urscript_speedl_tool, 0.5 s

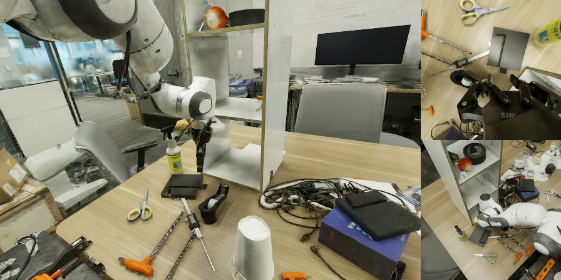R -72 434 712, -14 99 -5, 0 5 100, 54. Camera 563, -3 41 91, 100 7 0

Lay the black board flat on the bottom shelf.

speedl(in_tool([-0.011, 0.024, 0.018, -0.08, 0.01, 0.18]), a=5)
rq_move(81)
